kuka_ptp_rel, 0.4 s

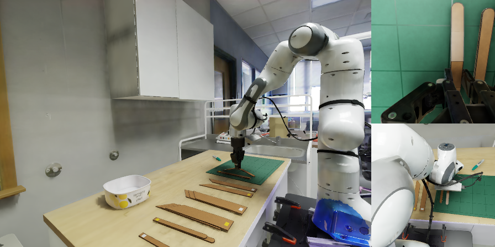R joints 2 -2 -23 -149 -1 148 -16, 412 -154 41, 1 1 -100, 7 100 1, 16. Camera 49 797 362, 60 -80 -7, -80 -60 -4

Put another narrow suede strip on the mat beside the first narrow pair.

PTP_REL {A1 0.05, A2 1.54, A3 0.14, A4 -0.14, A5 1.15, A6 1.56, A7 -0.78}
GRIP(0.0)
